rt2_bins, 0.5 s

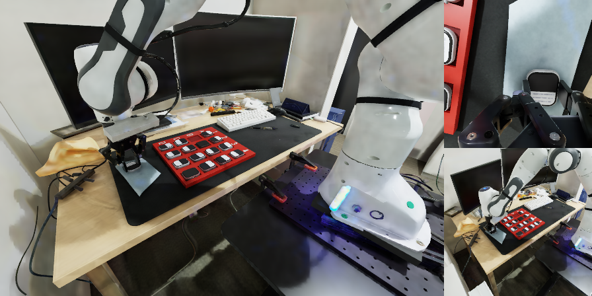R 543 365 17, 0 0 -100, -14 99 0, 41. Camera -3 475 368, 61 -60 -52, -70 -72 1

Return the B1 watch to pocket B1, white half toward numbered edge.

0 129 110 155 128 128 100 173
